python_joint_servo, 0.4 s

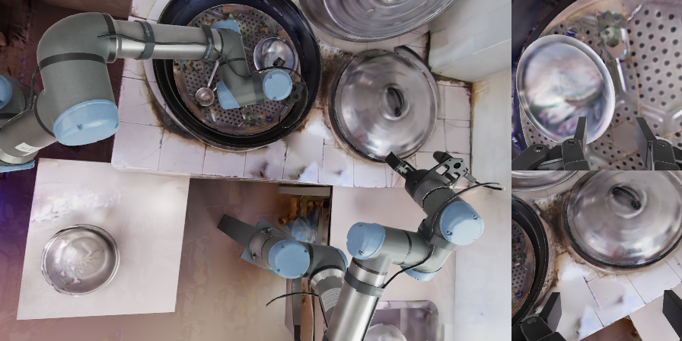R joints -72 -53 -111 -76 81 15, 374 -540 751, 52 1 -85, -1 -100 -2, 88. L joints -137 -127 -76 -48 108 45, 497 -138 453, 42 -1 -91, -91 0 -42, 44. Camera 3 2 1551, 17 -23 -96, 47 -83 28
right.servo_j([-1.264, -0.924, -1.938, -1.322, 1.422, 0.266])
right.gripper.move(0.088)
left.servo_j([-2.395, -2.219, -1.333, -0.846, 1.877, 0.780])
left.gripper.move(0.044)

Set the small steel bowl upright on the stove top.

left.servo_j([-2.372, -2.307, -1.326, -0.762, 1.859, 0.799])
left.gripper.move(0.045)
